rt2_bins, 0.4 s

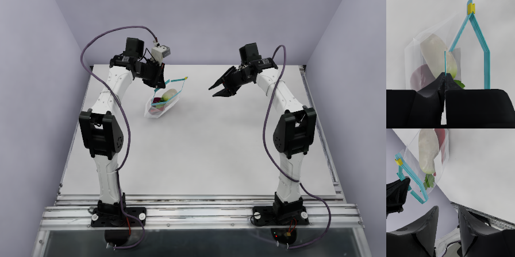R 449 -63 205, 27 63 -73, -53 -53 -66, 29. L 487 144 197, 41 -59 -70, -65 -72 23, 1. Camera -170 29 967, 50 -1 -86, -1 -100 0

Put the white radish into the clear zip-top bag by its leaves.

0 128 128 130 128 128 128 170 127 127 123 131 127 128 255
